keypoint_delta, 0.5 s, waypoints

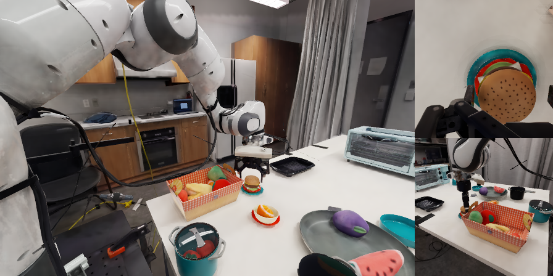R 181 387 675, -1 100 -2, -95 0 32, 86. Camera 440, -1 26 96, 100 3 0

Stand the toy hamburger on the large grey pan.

R504506502505500505496499508
